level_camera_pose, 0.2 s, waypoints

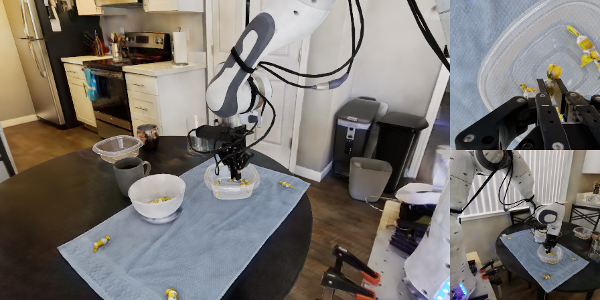R 31 437 765, 7 99 -8, -76 10 64, 12. Camera 502, 0 41 91, 100 1 0
R508609441507599492424510564012

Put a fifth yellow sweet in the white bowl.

R508594441501600500424501565000
